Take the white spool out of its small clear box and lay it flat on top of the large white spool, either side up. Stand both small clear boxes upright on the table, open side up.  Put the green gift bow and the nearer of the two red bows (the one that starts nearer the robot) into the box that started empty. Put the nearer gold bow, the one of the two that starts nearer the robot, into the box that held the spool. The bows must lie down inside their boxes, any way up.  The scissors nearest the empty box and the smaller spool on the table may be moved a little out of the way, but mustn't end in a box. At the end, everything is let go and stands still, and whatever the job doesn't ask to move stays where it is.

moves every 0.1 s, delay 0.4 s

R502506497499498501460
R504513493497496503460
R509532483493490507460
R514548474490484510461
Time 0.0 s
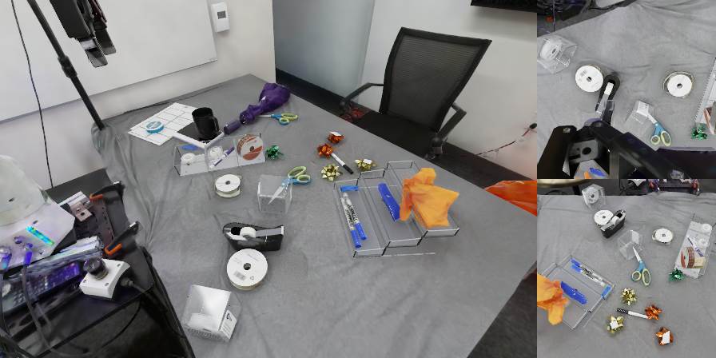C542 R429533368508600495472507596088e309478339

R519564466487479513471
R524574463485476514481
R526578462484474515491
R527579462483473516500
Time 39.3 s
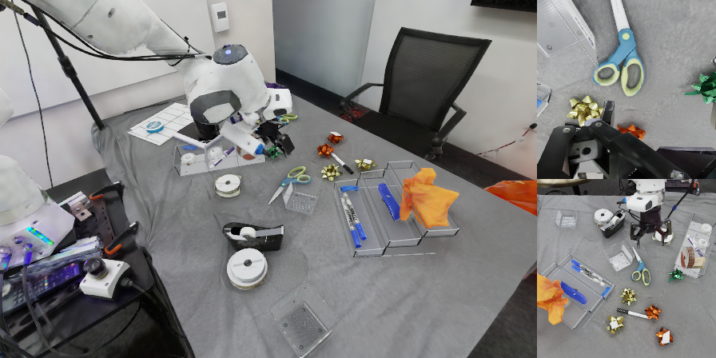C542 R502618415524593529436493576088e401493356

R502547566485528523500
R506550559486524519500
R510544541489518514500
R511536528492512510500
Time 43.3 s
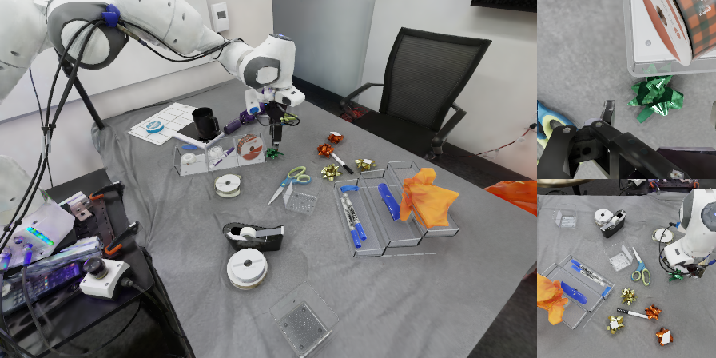C542 R498635448489599498491501600088e411522391

R503544502
R504545502
R506540502
R508526503
R510514503
R512506504500500498460
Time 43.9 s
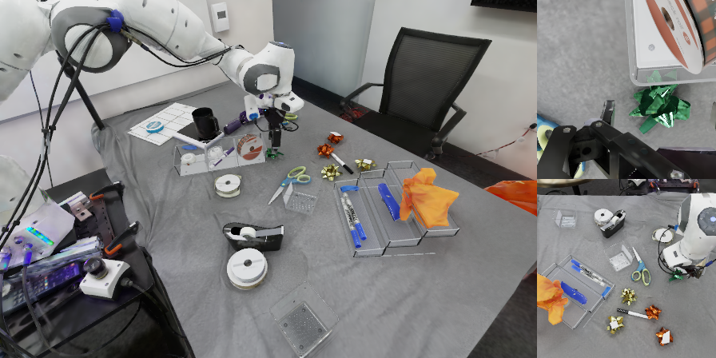C542 R496641447488599498491501600088e412524391

R512503504500500498460
R511504504500500498460
R510505503500500498460
R509505503500500498461
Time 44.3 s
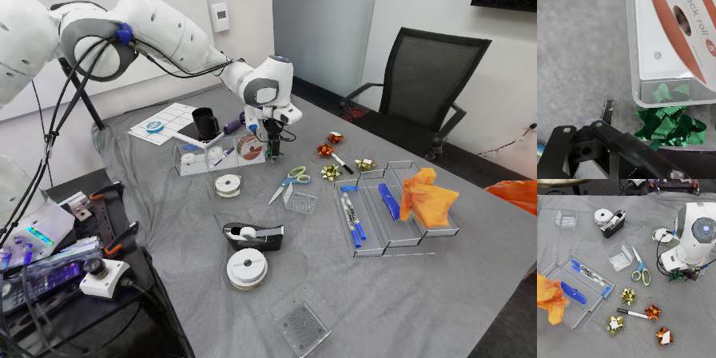C542 R495649447487599498491500600087e413527392

R508504502500500499471
R506502502500499499481
R504501501500499499491
R506493501
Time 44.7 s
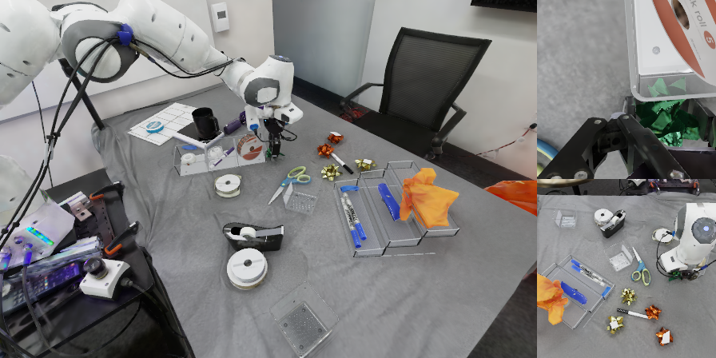C542 R496649447488599499491500600049e413528392

R509486501
R509464501
R506443500
R503427498
